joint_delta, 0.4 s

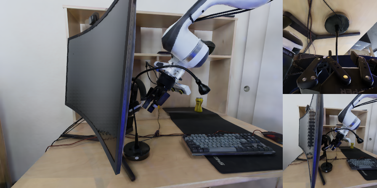R joints -27 24 48 -120 30 138 -107, 529 304 200, -10 60 -79, -98 -20 -2, 55. Camera 9 417 348, 97 -16 -16, -16 -99 0

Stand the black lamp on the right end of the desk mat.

R585600461525468582528496
